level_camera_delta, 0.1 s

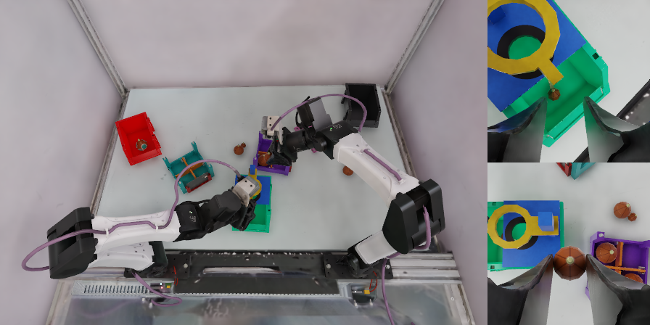R 58 761 459, -82 57 10, 9 -6 99, 33. L -8 861 322, 61 59 52, 71 -13 -69, 35. Camera 968, -2 87 50, 100 3 0

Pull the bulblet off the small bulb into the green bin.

R488486481500512502467 L495466498501500498500
